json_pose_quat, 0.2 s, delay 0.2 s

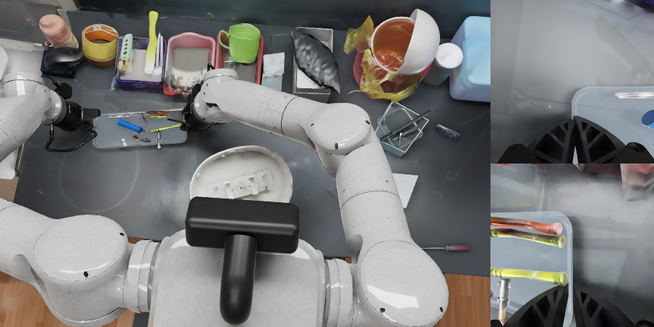R 383 182 26, -2 42 -91, 16 -89 -42, 4. L 378 436 23, 15 -22 -96, 17 -95 25, 5. Camera -2 -8 1165, 26 2 -96, 9 -100 0
{"right": {"position": [0.383, 0.182, 0.026], "rotation": [0.215, -0.973, -0.079, -0.010], "gripper": 0.004}, "left": {"position": [0.378, 0.436, 0.023], "rotation": [0.118, 0.986, 0.096, 0.066], "gripper": 0.005}}

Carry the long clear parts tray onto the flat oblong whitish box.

{"right": {"position": [0.386, 0.183, 0.037], "rotation": [0.218, -0.973, -0.077, -0.014], "gripper": 0.000}, "left": {"position": [0.379, 0.437, 0.034], "rotation": [0.118, 0.986, 0.096, 0.068], "gripper": 0.000}}
